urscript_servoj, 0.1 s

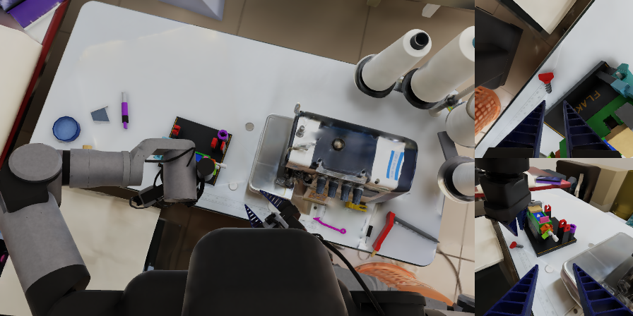R joints 2 -56 68 -127 69 31 -8, 227 -45 140, 70 62 -36, 69 -72 9, 50. L joints -70 48 -89 -111 62 73 -112, 273 140 68, -1 13 -99, 91 42 5, 27. Camera 145 -1 1159, 18 0 -98, 0 -100 0
servoj([0.0374, -0.9746, 1.1850, -2.2211, 1.1980, 0.5369, -0.1404]) # right
rq_move(131) # right
servoj([-1.2226, 0.8382, -1.5572, -1.9388, 1.0874, 1.2696, -1.9602]) # left
rq_move(188) # left

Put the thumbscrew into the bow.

rq_move(128) # right
servoj([-1.1888, 0.8488, -1.5531, -1.9360, 1.0709, 1.2350, -1.9877]) # left
rq_move(190) # left
